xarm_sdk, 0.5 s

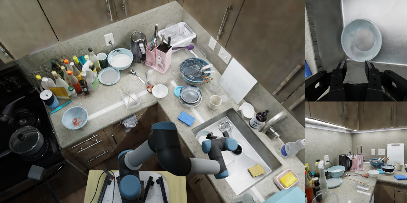R 333 -526 18, 40 19 -90, -81 -39 -44, 36. Camera -182 -126 1450, 51 0 -86, 0 -100 0
arm.set_servo_cartesian([332.5, -526.3, 17.8, -153.8, -0.1, -64.2])
arm.set_gripper_position(357)

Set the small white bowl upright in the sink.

arm.set_servo_cartesian([429.7, -423.9, 83.1, -153.9, -0.4, -65.5])
